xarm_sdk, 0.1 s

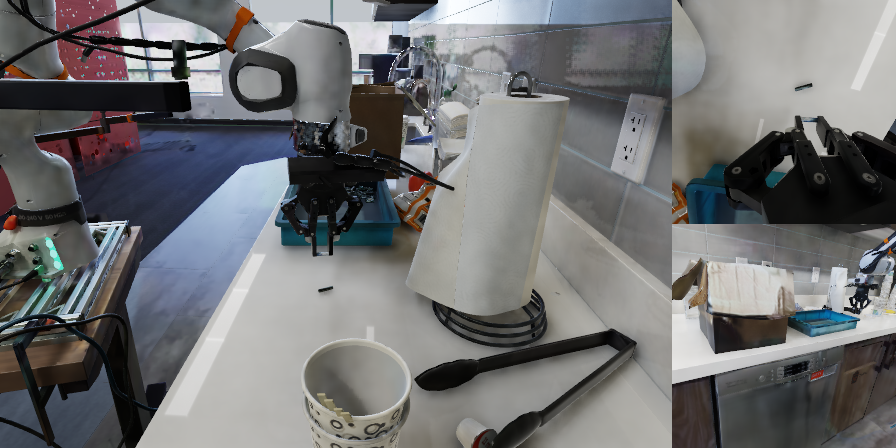R 521 -345 65, 0 0 -100, -100 8 0, 23. Camera 383 -968 380, 23 89 -39, 97 -25 0
arm.set_servo_cartesian([520.7, -345.0, 65.1, -180.0, 0.2, -94.9])
arm.set_gripper_position(226)

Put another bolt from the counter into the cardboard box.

arm.set_servo_cartesian([524.7, -341.8, 66.5, -179.8, 0.1, -95.1])
arm.set_gripper_position(1)
